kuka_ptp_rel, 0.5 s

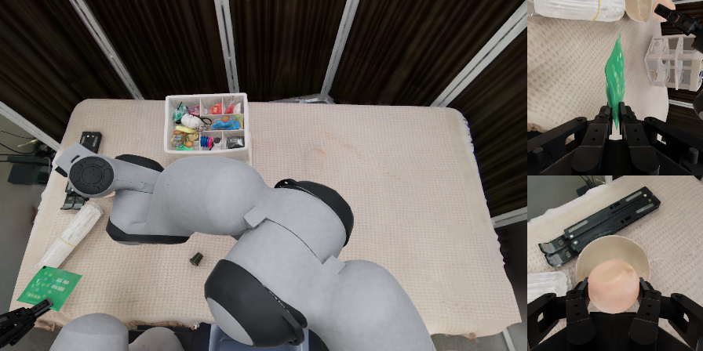R joints 37 52 22 -85 -45 164 -15, 447 444 106, 29 46 -84, 84 -55 -1, 49. L joints 84 5 12 -152 -38 103 29, 114 494 131, 65 -54 -52, 40 -34 85, 7. Camera 176 -26 847, 37 3 -93, 4 -100 -1

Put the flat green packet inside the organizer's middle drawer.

R: PTP_REL {A1 1.65, A2 8.82, A3 0.57, A4 10.55, A5 -0.01, A6 -1.46, A7 -2.35}
R: GRIP(49.8)
L: GRIP(0.3)
